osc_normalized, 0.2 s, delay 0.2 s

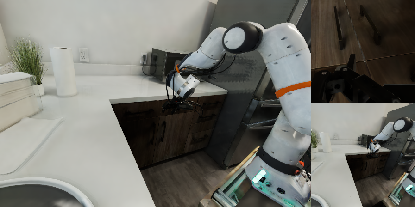R 646 -6 -106, 38 16 -91, 15 96 23, 88. Camera -20 673 398, 70 -58 -42, -59 -80 13

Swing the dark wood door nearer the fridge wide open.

[-0.064, -0.075, -0.137, -0.080, 0.026, -0.005, -1.00]
